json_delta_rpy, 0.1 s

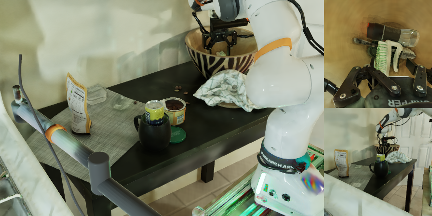R 593 -449 70, -12 1 -99, 52 86 -5, 77. Camera -423 842 855, 61 -58 -54, -69 -73 0

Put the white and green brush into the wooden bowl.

{"arm": {"position": {"x": 0.7, "y": -0.1, "z": 18.3}, "grip": 0.86}}
